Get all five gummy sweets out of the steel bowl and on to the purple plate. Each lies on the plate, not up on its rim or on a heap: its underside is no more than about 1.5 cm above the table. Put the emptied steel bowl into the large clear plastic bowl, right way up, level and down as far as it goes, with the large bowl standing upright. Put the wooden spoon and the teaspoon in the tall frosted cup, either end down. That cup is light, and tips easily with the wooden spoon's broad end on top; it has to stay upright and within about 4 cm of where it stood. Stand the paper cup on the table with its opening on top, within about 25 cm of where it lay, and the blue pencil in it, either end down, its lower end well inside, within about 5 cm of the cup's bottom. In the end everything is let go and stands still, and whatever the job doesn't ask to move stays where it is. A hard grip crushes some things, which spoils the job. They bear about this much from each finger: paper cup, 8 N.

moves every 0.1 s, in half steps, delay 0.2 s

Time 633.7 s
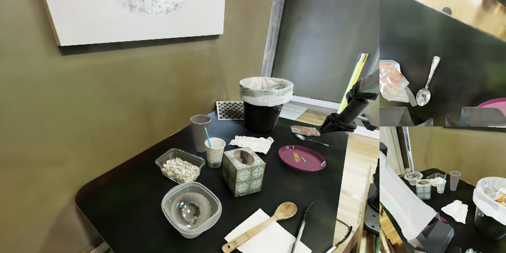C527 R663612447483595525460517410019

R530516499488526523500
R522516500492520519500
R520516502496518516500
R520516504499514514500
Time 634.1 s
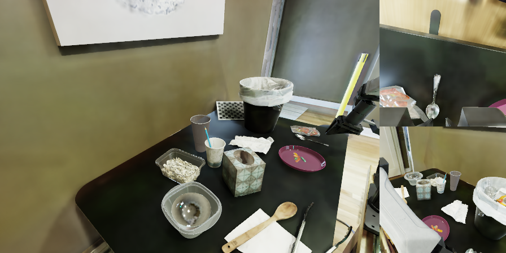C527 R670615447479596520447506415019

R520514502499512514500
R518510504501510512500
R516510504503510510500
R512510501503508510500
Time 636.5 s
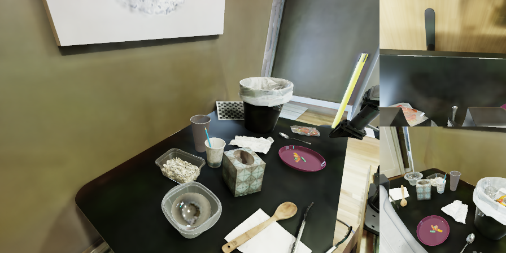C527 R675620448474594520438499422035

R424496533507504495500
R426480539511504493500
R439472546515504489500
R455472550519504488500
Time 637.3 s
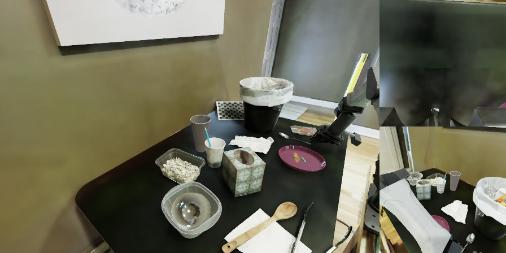C527 R654628451471594516439495421033

R500502520509504493500
R498506516507502493500
R497512512505502494500
R497514508503502494500
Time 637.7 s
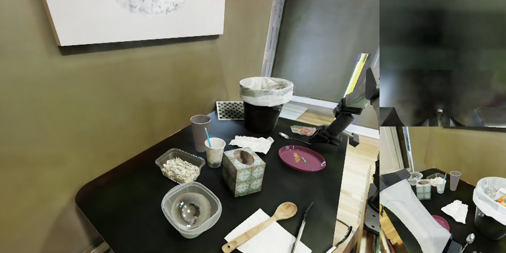C527 R654629453473594520438498422033

R496522504
R494528499
R492530497498502498500
R492528495
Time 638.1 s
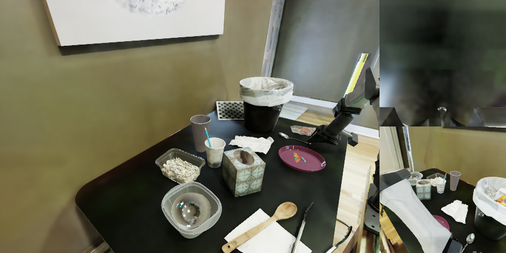C527 R654629455473594522438501422033

R494524495
R494518497
R494514499
R494514497
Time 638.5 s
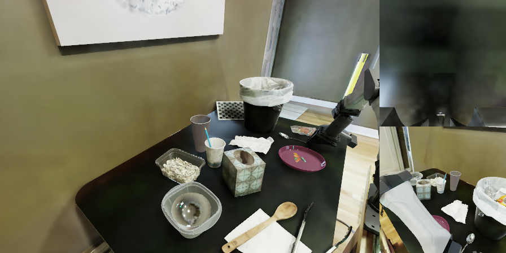C527 R654631454473594521438500422033

R494514497
R496512498
R500508500
R500508500
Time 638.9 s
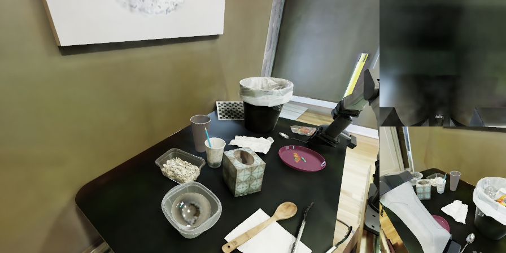C527 R653632454473594521437499422033

R500508500
R500508500
R500508500
R500508500
R500508500
R500508500
R500508500
R500508500
R500508500498500496468
R500508500498500496468
R498508498498500498481
R500508496496500498493
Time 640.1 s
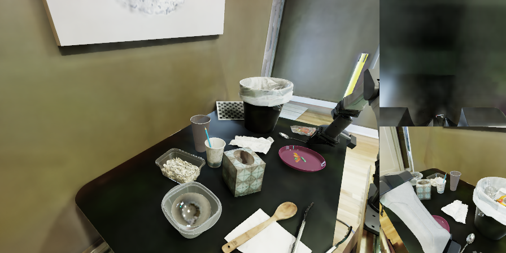C527 R653632454473594522437500422008

R503508494496500498493
R503508494496500498493
R501506494
R500506496
R500506496
R500506496
R500506496
R500506496
R500506496
R500506496
R500504496
R500504496
R500504496
R500504496
R500504496
R499492492496500502493
R495478485494500501493
R495452485496496500493
R493426487498492496493
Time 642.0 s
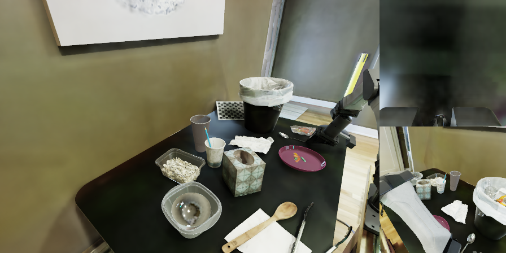C527 R653632455474594521438501422008

R481402486505480490493
R473380491514468485493
R460366498526456483493
R451360505534450481493
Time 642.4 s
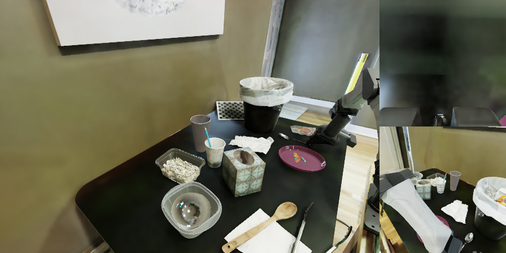C527 R651630451477597513442497419008

R443366504536448484493
R441374504538446484493
R439384502538446484493
R441386504538446484493
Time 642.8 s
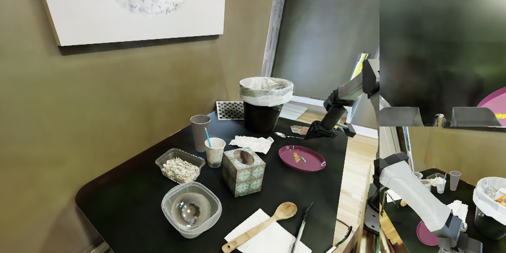C527 R643620449484598515463508408008

R438384514542446484493
R437380522546448487493
R431376523548448487493
R429376527549450489493
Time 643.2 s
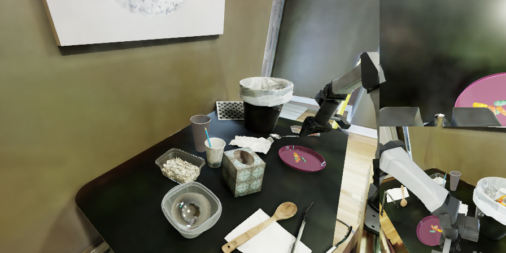C527 R633614445489598517488515402008

R427374531551450491493
R426376533551452493493
R426376533551454493493
R424376533551456495493
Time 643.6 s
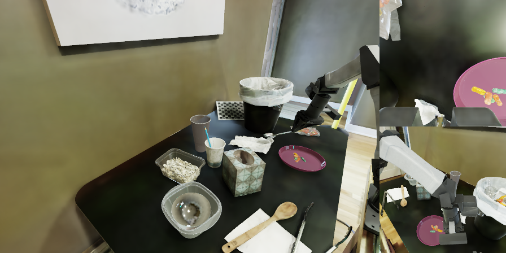C527 R621606445491597524512525404008

R423376530551458497493
R423374530551458497493
R423372528550458499493
R421370528550458499493
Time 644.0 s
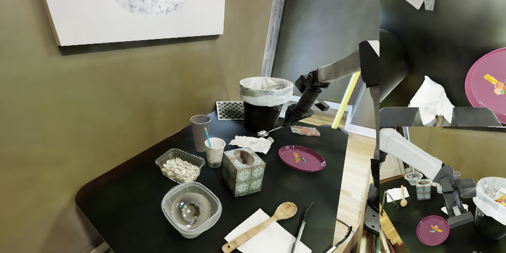C527 R610599446491594533532534412008

R421366530552458499493
R418360534554458499493
R440366536550468505493
R440360540552468505493
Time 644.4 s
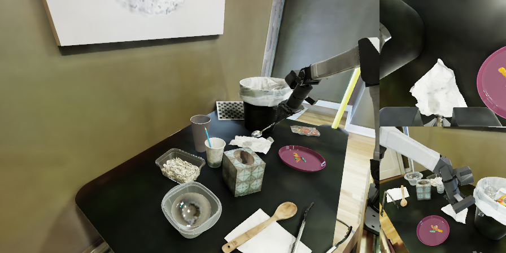C527 R598595445489592539550538423008

R436356538552466505493
R448364537548472507493
R434358534550466505493
R427354529552462505493
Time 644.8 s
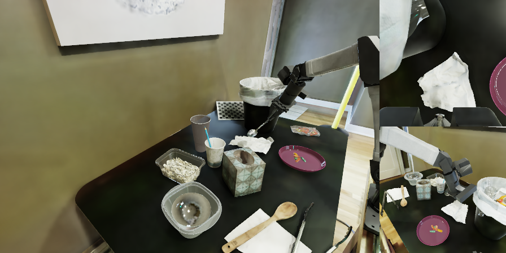C527 R591590447488588545561543433008

R443362528548470507493
R435358526550466507493
R431354525552464505493
R443360524548470507493
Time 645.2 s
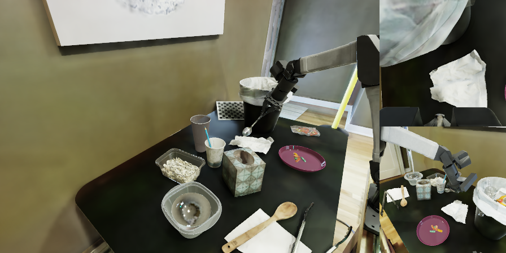C527 R582586447485585550571545446008

R431354525552466507493
R427354523552462505493
R443362522547468509493
R434358521550464507493
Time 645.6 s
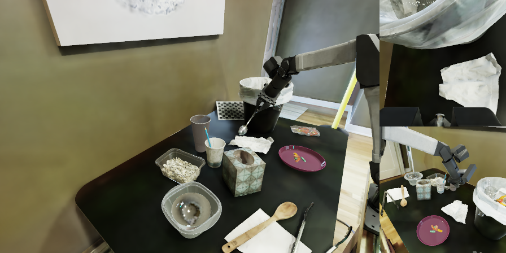C527 R574581448482581556580545460008

R430362519550462505493
R418356518552458503493
R432368517546464507493
R430376517546464507493
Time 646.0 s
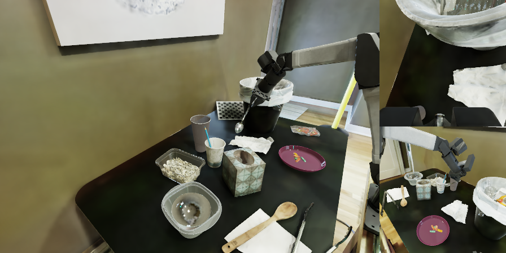C527 R565574449477574563586546478008

R430390515544462502493
R420390514546458499493
R406386515548452499493
R400386510550450499493
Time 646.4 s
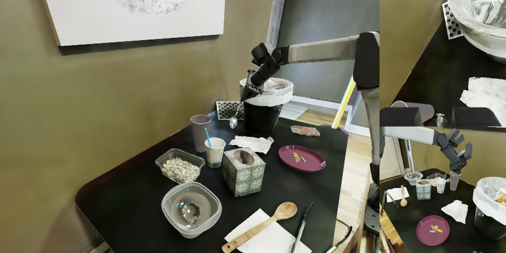C527 R556566450470567568590543497008

R404388510550450499493
R408390511552452499493
R406392511554452499493
R405394508554450499493
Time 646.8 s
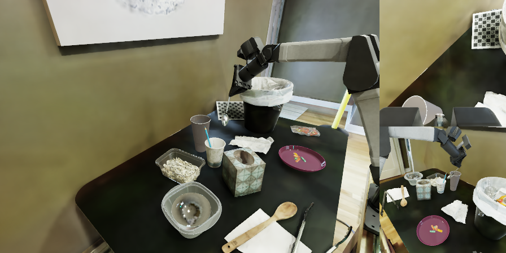C527 R541560450460559570591536523008

R403396506556450500493
R405396506558450500493
R431402505548460505493
R435406504546462507493
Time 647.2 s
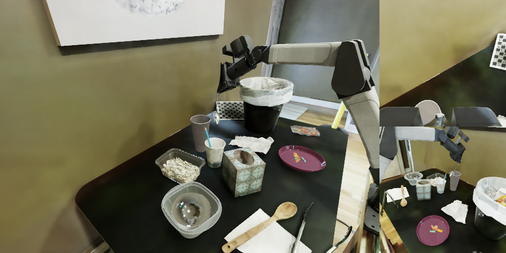C527 R528557450450550571586523545008

R439406504545462509493
R437406504545462509493
R436412498541464510493
R441414492535466512493
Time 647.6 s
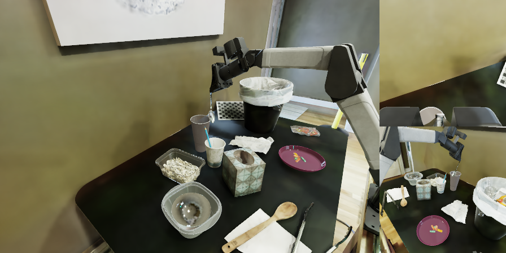C527 R521557451445544571582511557008

R448414493531468513493
R454416493529470515493
R458418494527472515493
R461422492525472515493
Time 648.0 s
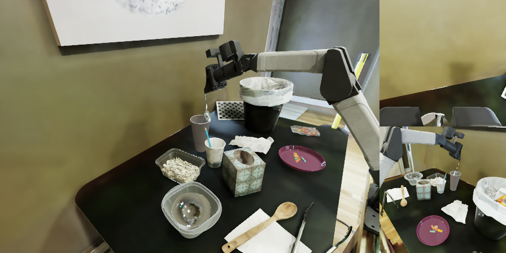C527 R516557450441540570578504563008

R461426488523474514493
R461428488521474514493
R467424489518476516493
R473422491516478518493
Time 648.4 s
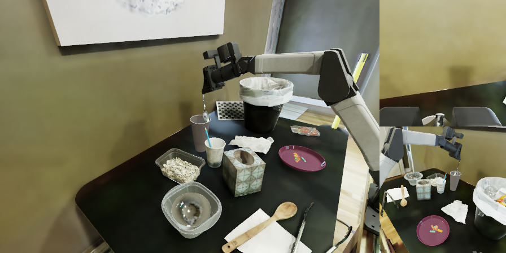C527 R513558450439538569575501566008

R477418494516480518493
R479416494516480518493
R479416494516480518493
R479416494516480518493
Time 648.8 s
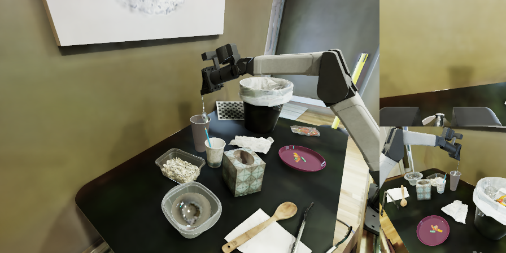C527 R513559450439539569575500567008

R481420494514482518493
R486430495513484515493
R493446491509488511493
R497462490505492507493
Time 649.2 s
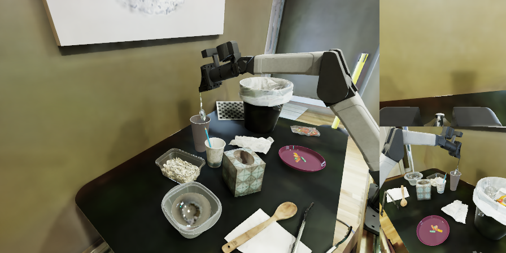C527 R509554450433532567570500571008

R505468492504498504493
R509474495
R508480497
R506494499
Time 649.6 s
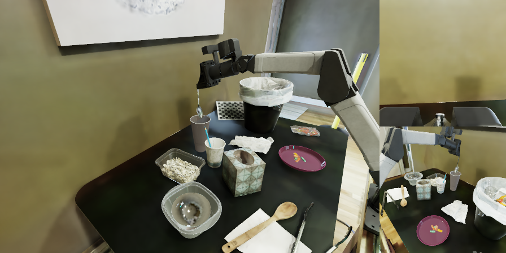C527 R508550448429529564567501574008

R504510500
R504526502494502495493
R502528502494502495493
R502528502494502495493
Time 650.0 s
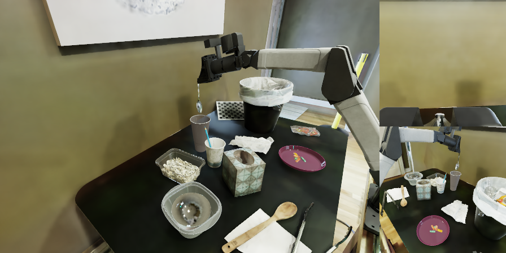C527 R509545448429526565567500574008

R502528502494502495493
R502526502494502495493
R502524502494502495493
R502522502496502496493
R502522502
